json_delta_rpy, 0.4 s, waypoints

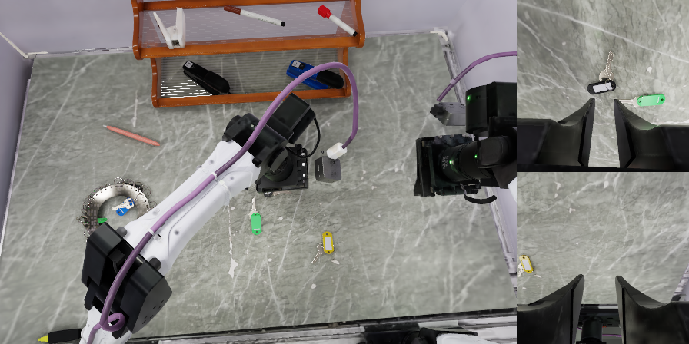R 296 -337 138, 24 0 -97, 0 -100 0, 40. L 348 -48 71, 0 -33 -94, -100 6 -2, 26. Camera 147 -5 748, 31 -1 -95, -7 -100 -1

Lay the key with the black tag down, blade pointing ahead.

{"right": {"position": {"x": 6.0, "y": -1.1, "z": -4.9}, "rotation": {"roll": 0.3, "pitch": -0.4, "yaw": 0.0}}, "left": {"position": {"x": -5.3, "y": -37.7, "z": -15.6}, "rotation": {"roll": -1.6, "pitch": 2.0, "yaw": -8.4}, "grip": 0.28}}
